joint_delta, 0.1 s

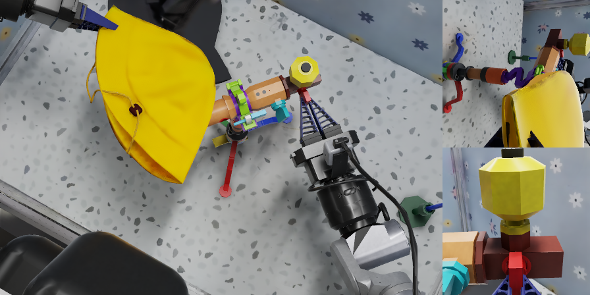R joints -71 -75 95 -103 101 36 91, 505 -103 313, 65 76 1, 76 -65 -1, 8. L joints -33 63 8 -81 117 86 66, 439 244 381, 33 -84 -43, 6 -44 90, 11. Camera 191 -101 1317, 16 9 -98, 48 -87 0

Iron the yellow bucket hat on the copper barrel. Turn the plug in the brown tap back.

R500500500500498500500521 L500500500500500500500489
